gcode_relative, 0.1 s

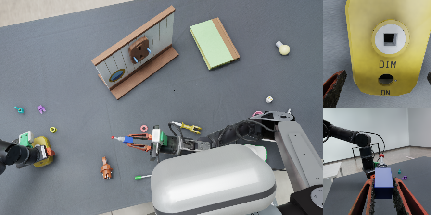R 296 131 219, 35 93 15, 93 -33 -14, 18. L 347 495 33, 0 -1 -100, 10 -99 1, 89. Camera 164 69 1029, 26 -7 -96, -25 -97 0

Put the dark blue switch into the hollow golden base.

T1 G91 G1 X0.0 Y0.0 Z0.0 A0.0 B0.0 C0.0 S0.0
T2 G91 G1 X0.3 Y0.4 Z-3.3 A0.0 B0.0 C0.0 S89.4
